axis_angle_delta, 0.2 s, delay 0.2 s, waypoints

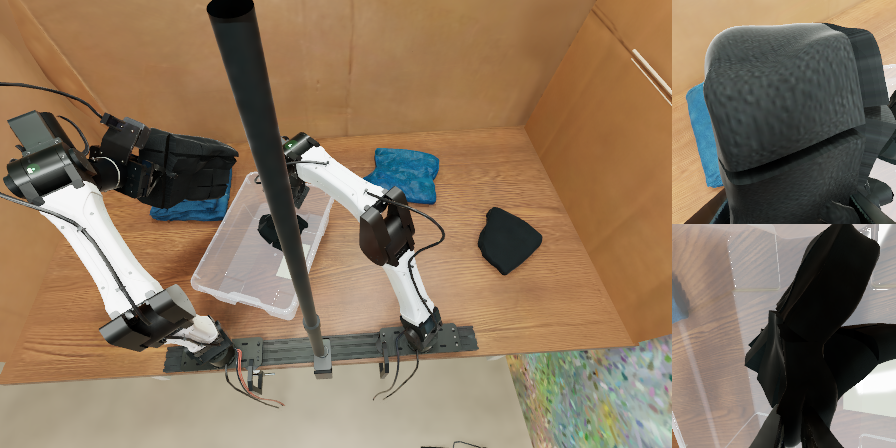R 341 87 182, 12 30 -95, -40 -86 -32, 9. L 294 320 406, 72 -22 -66, -42 -89 -15, 50. Camera -189 -31 926, 52 -3 -85, -7 -100 -1

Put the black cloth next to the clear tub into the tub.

right position: 0.4 -2.7 -5.3; rotation: -0.95 0.30 -0.02 3.5; gripper: 0.0
left position: 0.0 -3.0 1.4; rotation: 0.35 -0.93 -0.09 2.3; gripper: 1.0
